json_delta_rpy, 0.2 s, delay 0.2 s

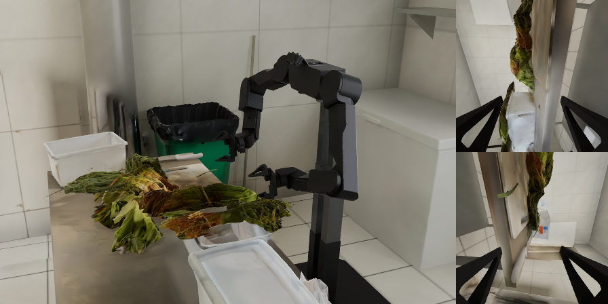R 315 -326 67, 98 17 -14, 14 -2 99, 99. L 304 92 52, 99 -8 -14, -14 -1 -99, 99. Camera 987 1685 833, -32 -88 -34, -94 34 0

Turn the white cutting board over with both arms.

{"right": {"position": {"x": -0.3, "y": 0.3, "z": -0.1}}, "left": {"grip": 1.00}}
